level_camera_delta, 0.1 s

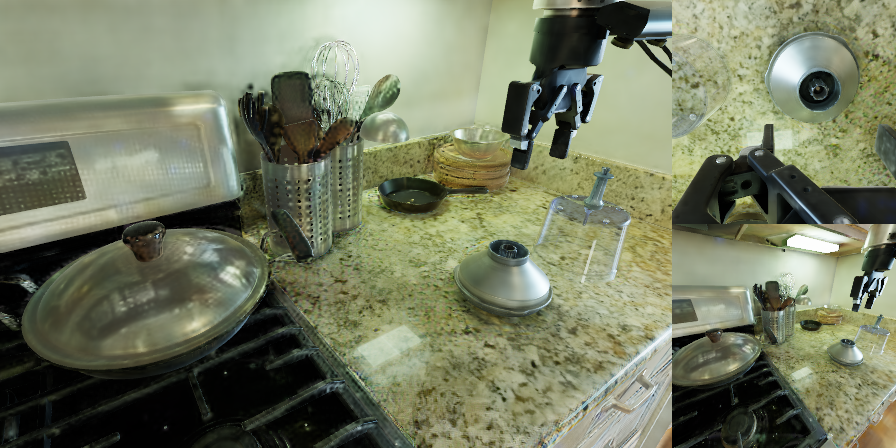R 260 161 480, 0 100 0, -87 0 -49, 74. Camera 381, -1 47 89, 100 1 0

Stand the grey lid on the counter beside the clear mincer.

done
